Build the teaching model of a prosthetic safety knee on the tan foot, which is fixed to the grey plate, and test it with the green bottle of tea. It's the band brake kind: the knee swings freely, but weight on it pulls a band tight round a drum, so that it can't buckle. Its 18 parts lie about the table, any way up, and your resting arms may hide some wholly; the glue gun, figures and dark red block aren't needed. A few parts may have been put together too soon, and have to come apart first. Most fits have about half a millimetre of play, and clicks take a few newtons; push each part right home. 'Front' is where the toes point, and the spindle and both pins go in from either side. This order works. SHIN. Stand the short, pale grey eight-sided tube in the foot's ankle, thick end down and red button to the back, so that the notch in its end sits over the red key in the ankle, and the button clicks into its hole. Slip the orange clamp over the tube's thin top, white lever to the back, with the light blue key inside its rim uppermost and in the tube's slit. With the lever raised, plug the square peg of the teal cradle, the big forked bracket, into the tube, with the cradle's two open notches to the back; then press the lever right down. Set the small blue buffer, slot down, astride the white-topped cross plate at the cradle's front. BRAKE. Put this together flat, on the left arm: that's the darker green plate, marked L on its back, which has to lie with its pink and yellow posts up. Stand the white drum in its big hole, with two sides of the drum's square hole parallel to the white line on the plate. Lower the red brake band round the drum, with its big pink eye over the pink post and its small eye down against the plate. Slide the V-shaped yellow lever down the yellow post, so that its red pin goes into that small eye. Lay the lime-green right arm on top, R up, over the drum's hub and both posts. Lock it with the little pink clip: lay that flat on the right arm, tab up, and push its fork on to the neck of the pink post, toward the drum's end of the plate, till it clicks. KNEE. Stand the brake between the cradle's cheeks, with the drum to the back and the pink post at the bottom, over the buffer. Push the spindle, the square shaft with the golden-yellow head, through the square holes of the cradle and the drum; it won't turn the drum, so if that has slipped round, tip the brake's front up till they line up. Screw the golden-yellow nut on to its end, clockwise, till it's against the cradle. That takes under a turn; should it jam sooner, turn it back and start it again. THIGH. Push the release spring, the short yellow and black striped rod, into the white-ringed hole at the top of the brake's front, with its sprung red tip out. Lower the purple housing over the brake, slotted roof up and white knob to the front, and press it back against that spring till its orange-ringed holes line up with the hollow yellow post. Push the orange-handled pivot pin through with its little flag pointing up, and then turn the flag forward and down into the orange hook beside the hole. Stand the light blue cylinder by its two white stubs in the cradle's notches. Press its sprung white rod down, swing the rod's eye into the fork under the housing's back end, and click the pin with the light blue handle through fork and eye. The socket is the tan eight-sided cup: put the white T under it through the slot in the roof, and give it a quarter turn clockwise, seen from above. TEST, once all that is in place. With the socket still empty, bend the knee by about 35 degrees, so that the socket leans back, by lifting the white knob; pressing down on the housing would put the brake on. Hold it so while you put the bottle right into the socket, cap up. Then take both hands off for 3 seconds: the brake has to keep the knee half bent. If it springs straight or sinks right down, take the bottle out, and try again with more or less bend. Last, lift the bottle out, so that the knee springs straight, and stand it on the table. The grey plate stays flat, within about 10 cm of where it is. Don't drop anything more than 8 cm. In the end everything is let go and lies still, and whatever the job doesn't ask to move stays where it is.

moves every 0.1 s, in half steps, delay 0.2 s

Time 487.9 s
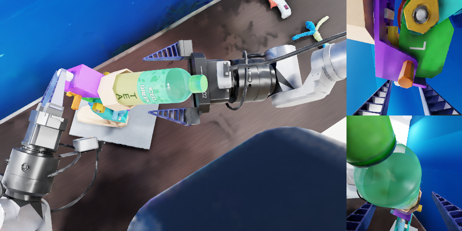C573 R488649311404476483488478597102e597611313 L447652320528486595448581527050e447657189

R528520507 L493496481
R528516507 L496494480
R527520504 L495496482
R521514503 L496496485
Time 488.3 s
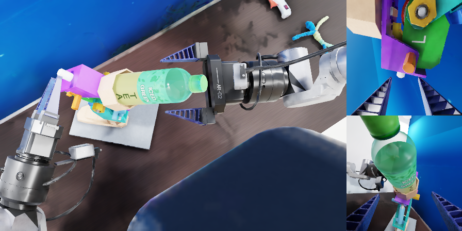C573 R497656313404476483489478597102e599613312 L445651316527486595448581527053e447656185

R514510502 L496498489
R508506502 L497498488
L497496488
L495496487
